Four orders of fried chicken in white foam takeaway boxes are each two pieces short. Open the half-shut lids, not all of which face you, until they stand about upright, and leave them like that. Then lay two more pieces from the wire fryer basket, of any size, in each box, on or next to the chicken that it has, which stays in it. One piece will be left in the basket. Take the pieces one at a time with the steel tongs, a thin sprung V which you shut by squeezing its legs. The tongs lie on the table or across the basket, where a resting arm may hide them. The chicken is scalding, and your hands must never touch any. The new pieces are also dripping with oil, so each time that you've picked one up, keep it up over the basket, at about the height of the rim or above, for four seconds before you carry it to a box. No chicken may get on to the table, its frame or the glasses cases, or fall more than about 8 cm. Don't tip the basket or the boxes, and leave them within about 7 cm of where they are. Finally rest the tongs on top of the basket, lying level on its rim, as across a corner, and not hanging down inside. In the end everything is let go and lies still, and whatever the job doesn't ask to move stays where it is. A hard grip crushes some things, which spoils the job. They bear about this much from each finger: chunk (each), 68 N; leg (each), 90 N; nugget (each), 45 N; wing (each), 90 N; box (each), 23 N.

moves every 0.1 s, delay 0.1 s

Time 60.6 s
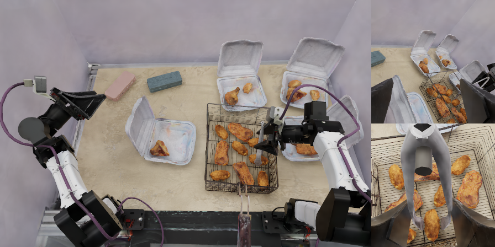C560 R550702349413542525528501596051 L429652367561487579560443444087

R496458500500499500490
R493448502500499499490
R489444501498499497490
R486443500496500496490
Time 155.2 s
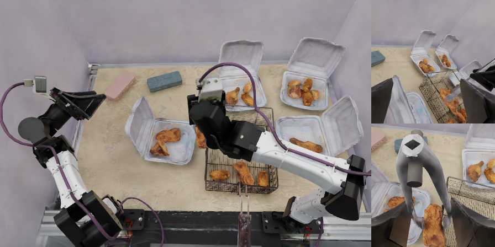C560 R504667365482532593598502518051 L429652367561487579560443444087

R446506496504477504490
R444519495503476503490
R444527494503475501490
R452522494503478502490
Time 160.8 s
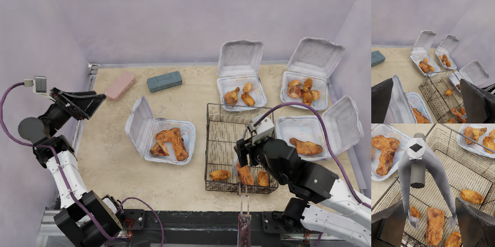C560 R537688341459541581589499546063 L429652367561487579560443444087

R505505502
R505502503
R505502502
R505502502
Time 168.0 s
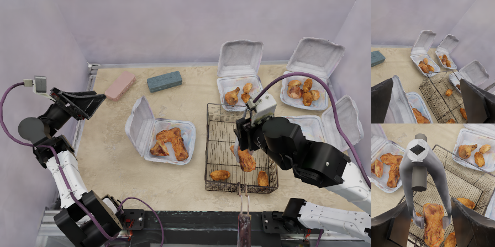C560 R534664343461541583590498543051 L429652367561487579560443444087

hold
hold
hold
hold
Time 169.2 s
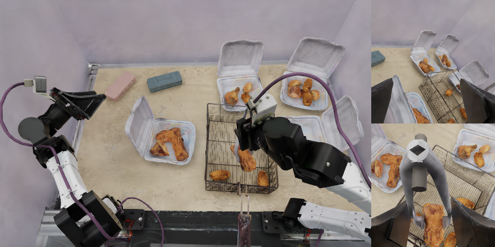C560 R534664343461541583590498543051 L429652367561487579560443444087

hold
hold
hold
hold
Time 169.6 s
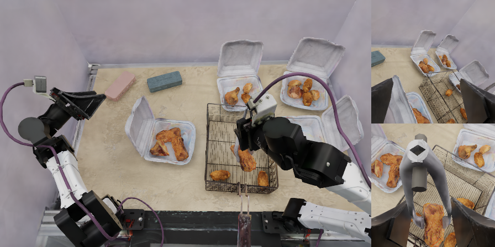C560 R534664343461541583590498543051 L429652367561487579560443444087

hold
hold
hold
hold
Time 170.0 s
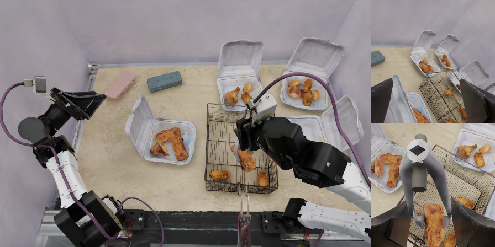C560 R534664343461541583590498543051 L429652367561487579560443444087

hold
hold
hold
hold
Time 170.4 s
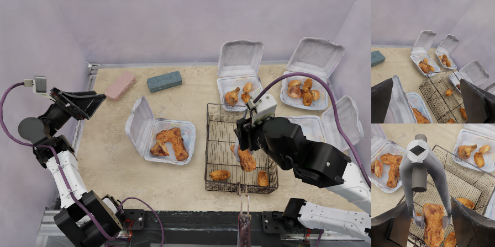C560 R534664343461541583590498543051 L429652367561487579560443444087

hold
hold
hold
hold
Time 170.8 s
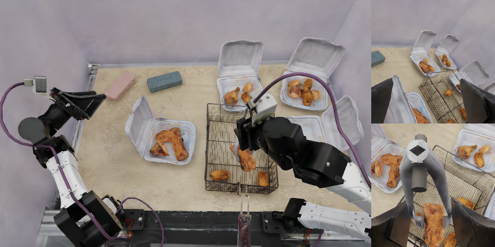C560 R534664343461541583590498543051 L429652367561487579560443444087

hold
hold
hold
hold
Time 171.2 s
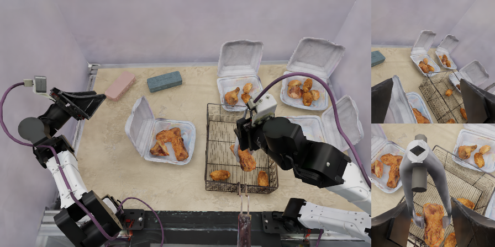C560 R534664343461541583590498543051 L429652367561487579560443444087

hold
hold
hold
hold
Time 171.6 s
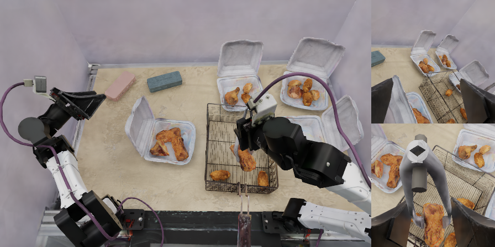C560 R534664343461541583590498543051 L429652367561487579560443444087

hold
hold
hold
hold
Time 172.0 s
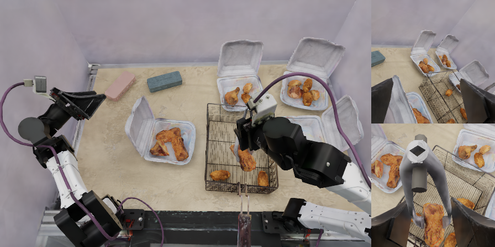C560 R534664343461541583590498543051 L429652367561487579560443444087

R507499505
R515497510499498500490
R526495516499496500490
R534493520499493499490
R523493511500491499490
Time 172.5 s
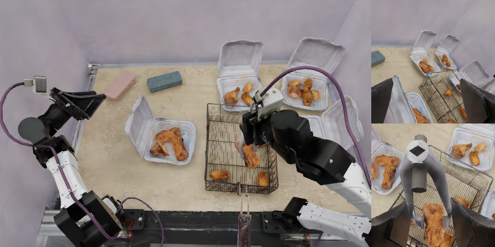C560 R540664348464542583592499540051 L429652367561487579560443444087

R518493508499486499490
R515493508499483499490
R511493505499484501490
R517495510499486499490
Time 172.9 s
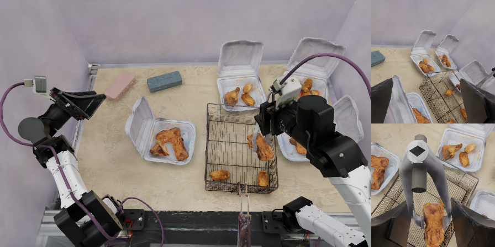C560 R552663354464543583591500540051 L429652367561487579560443444087

R514499509498483499490
R512499508497483501490
R521499512498485500490
R518500511498482501490
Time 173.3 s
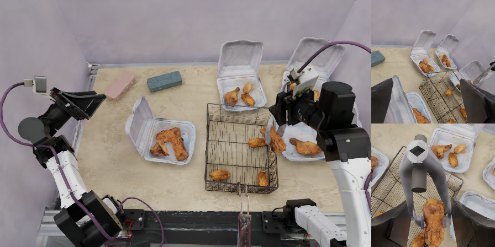C560 R564663361462545581590499543051 L429652367561487579560443444087

R519499512498481502490
R523502514498482502490
R522504513498482502490
R520505512498482503490
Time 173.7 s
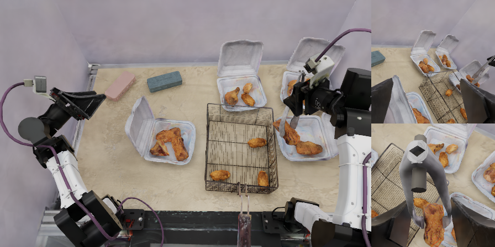C560 R575664369456547577587499550051 L429652367561487579560443444087

R519508511498482503490
R519511511498483504490
R519513511498483505490
R518516510498484506490
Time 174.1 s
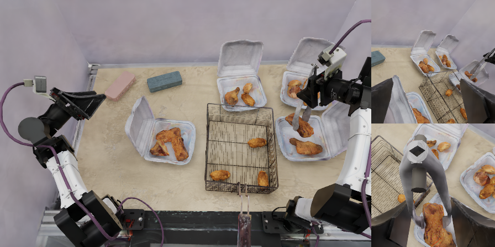C560 R587668377451549572582498557051 L429652367561487579560443444087

R517517510498485507490
R515518509498485507490
R512521507498486508490
R511523507498487509490
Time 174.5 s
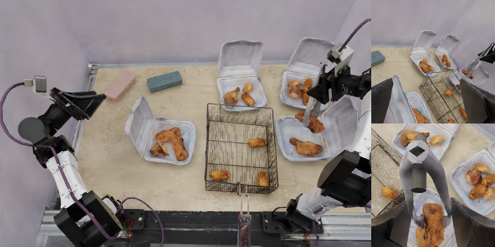C560 R597675383446551567577498563051 L429652367561487579560443444087

R505520502498488510490
R499523498498490510490
R493526495499492510490
R487526491499493511490
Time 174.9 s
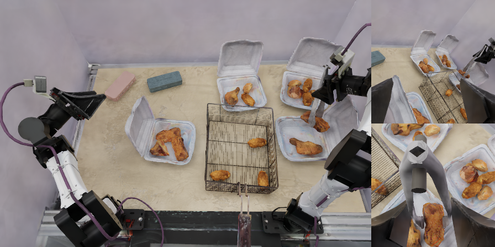C560 R604685388443553562572497569051 L429652367561487579560443444087

R485530489499495512490
R485525490499496512490
R486518491500497512490
R487505492500497511490
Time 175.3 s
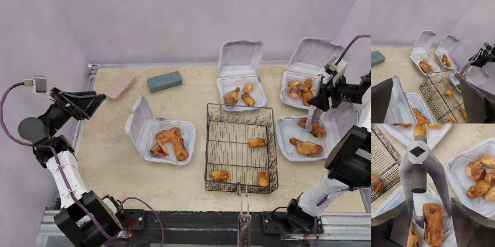C560 R604695387441554560571500570051 L429652367561487579560443444087

R487498492501497511490
R486495492501497511514
R486495492501497511507
R486495491500497511506
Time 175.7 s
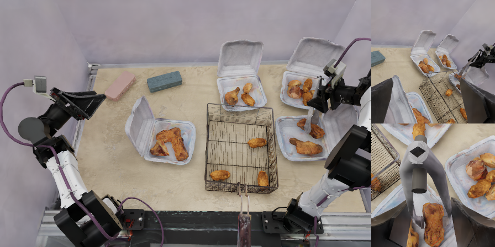C560 R604696388441553561571498571063 L429652367561487579560443444087

R485497489498497511495
R485499487497497511500
R486500488496498510500
R489500489496499508500
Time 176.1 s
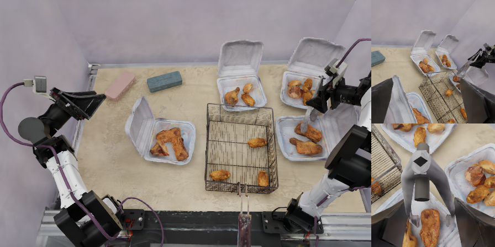C560 R603695387438549561570500572060 L429652367561487579560443444087

R492489492497499505500
R496478495498500502500
R497464497
R497452499
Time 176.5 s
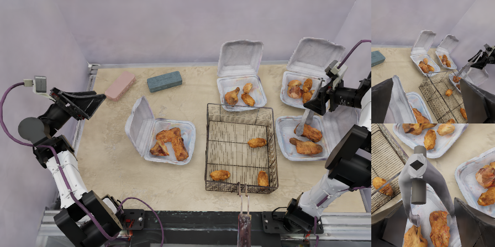C560 R600693385434547559569506573060 L429652367561487579560443444087

R489451496500496499500
R479457491499493499500
R466468486498489499500
R459479483497487498500
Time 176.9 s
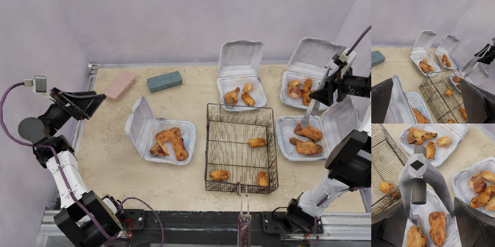C560 R599678384434547559567502574060 L429652367561487579560443444087

R454482482498486498500
R454480481500486496500
R455477481502486495500
R455476480504486494500
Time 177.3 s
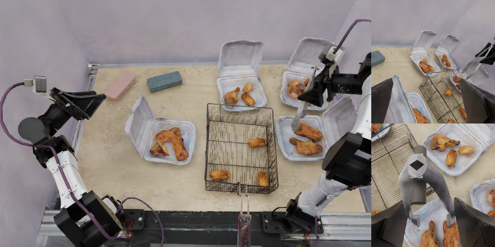C560 R585675379426548547556506583060 L429652367561487579560443444087

R468482486503490494500
R470486485503491494500
R469487486502490494500
R462487484502488493500
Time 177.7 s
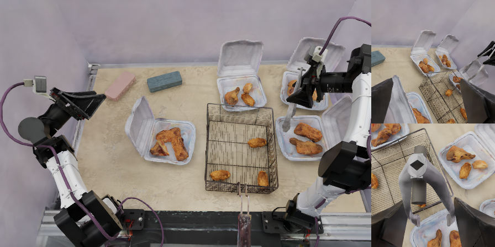C560 R574669375421547539546503589060 L429652367561487579560443444087

R469490487502490493500
R471491486503491492500
R472492485503491492500
R466493484502489492500
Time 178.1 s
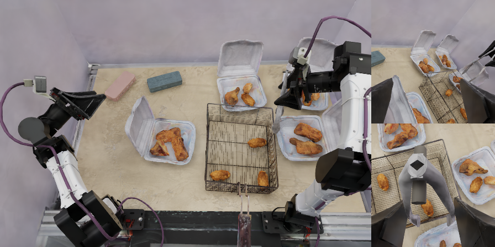C560 R561666370417548529533500594060 L429652367561487579560443444087

R472495487501491493500
R472497488501492493500
R472498488502492492500
R467497486503490492500
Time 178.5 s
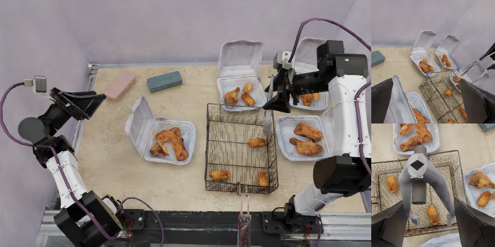C560 R551665365415549519521499598060 L429652367561487579560443444087

R461500484504488492500
R462503486504488493500
R476505494504493493500
R483511498503494493500
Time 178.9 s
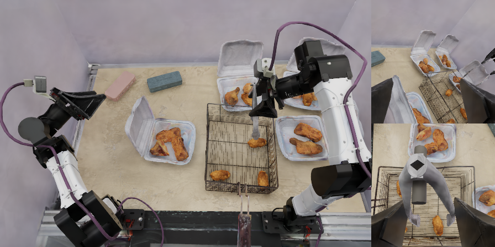C560 R538664358414551507506497600060 L429652367561487579560443444087

R489516501503494493500
R498524504503495494500
R504531506504496496500
R515539511504498497500
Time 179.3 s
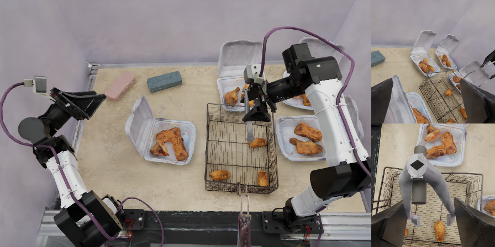C560 R534669356415552499498499600060 L429652367561487579560443444087

R520538513505499499500
R522531515507499501500
R514519512508498501500
R509516510508497502500
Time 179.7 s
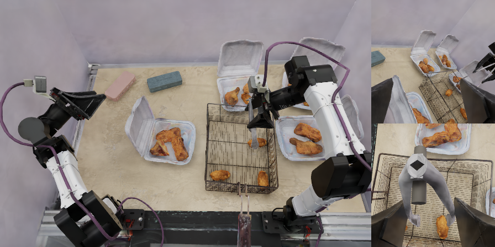C560 R541680357415553499499500600060 L429652367561487579560443444087

R506515509506497502500
R507517508504498502500
R508515508503499501500
R506514508503499501500
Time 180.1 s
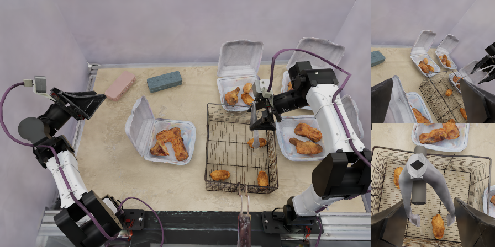C560 R543684358414551500497496600060 L429652367561487579560443444087

R504512507
R503512507
R503512507
R504513507
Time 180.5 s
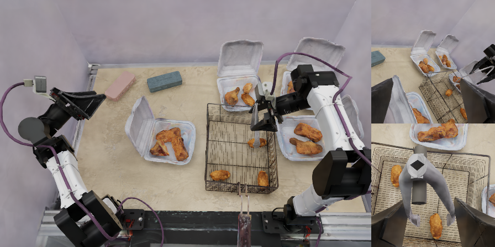C560 R544686359413550500497494600060 L429652367561487579560443444087

R504514507
R503512507
R502511506
R501509506
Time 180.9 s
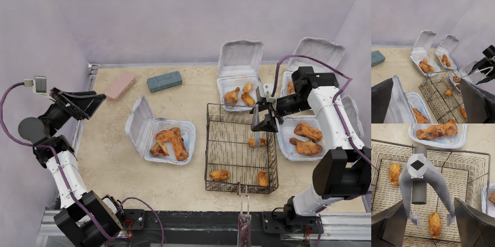C560 R545687359413550501497493600060 L429652367561487579560443444087

R501508506
R501508505
R501508505
R501507505
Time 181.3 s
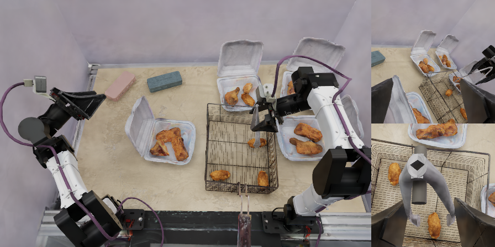C560 R545688359413550500497493600060 L429652367561487579560443444087

R501505503
R501502501
hold
hold
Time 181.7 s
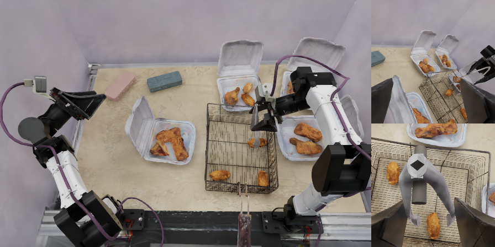C560 R545690360413550500497494600060 L429652367561487579560443444087

hold
R505507502
R509514504499501498500
R509514504
R507517504
R504517502
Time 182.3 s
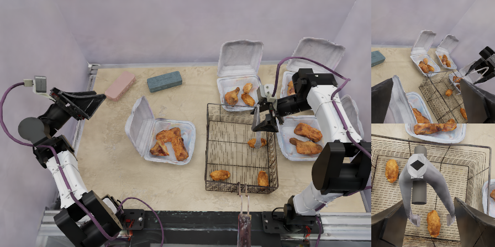C560 R547692361413550501498495600060 L429652367561487579560443444087

R503517501
R503516502
R503513503
R504512503
